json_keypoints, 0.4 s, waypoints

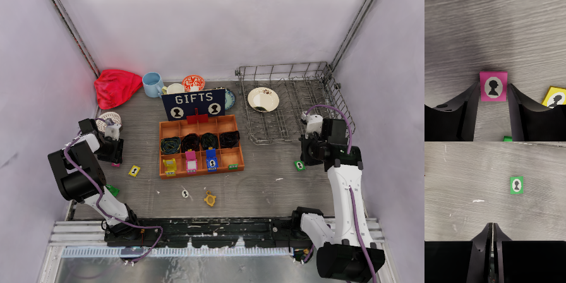R 214 -313 194, 56 9 -82, 18 -98 1, 0. L 299 426 20, 37 -8 -93, -19 -98 1, 33. Camera -167 -5 978, 50 1 -87, -1 -100 -2
{"right": {"points": [146.9, -324.0, 293.3, 212.3, -303.1, 194.3, 215.8, -322.8, 194.5]}, "left": {"points": [255.0, 435.4, 131.6, 294.1, 399.8, 20.6, 304.3, 451.9, 20.2]}}

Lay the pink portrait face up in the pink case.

{"right": {"points": [146.9, -324.0, 293.4, 212.2, -303.1, 194.4, 215.7, -322.8, 194.6]}, "left": {"points": [292.9, 288.1, 247.7, 329.0, 276.4, 133.5, 330.1, 296.4, 133.5]}}
